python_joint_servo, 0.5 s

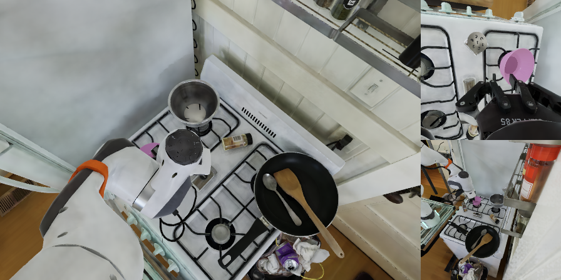R joints 31 -8 5 -155 30 149 12, 326 279 114, -6 26 -96, 2 97 26, 36. Camera 258 48 879, 28 25 -93, 70 -72 1
arm.servo_j([0.545, -0.148, 0.095, -2.697, 0.516, 2.594, 0.202])
arm.gripper.move(0.036)

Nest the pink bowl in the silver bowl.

arm.servo_j([0.553, -0.204, 0.129, -2.739, 0.477, 2.631, 0.252])
